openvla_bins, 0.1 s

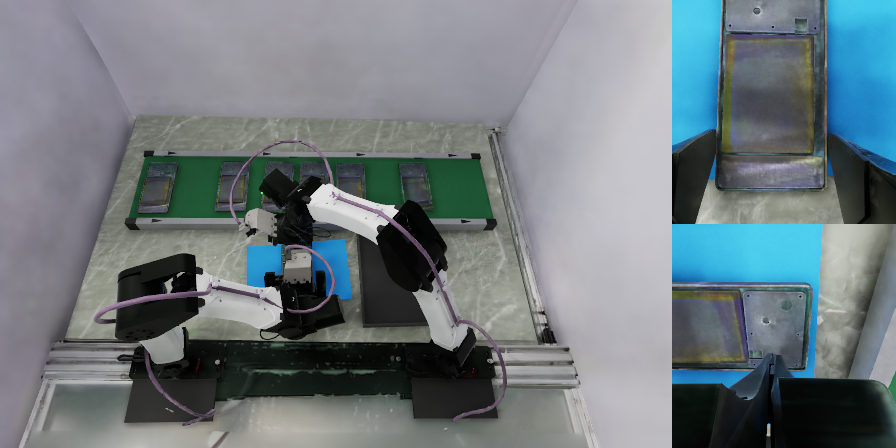R -96 58 1018, -33 48 81, -5 -87 49, 0. L -94 159 985, -7 -41 91, 100 -3 7, 80. Camera 962, 3 -49 -87

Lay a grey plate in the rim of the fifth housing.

128 130 131 128 128 128 0 128 128 128 128 128 128 184
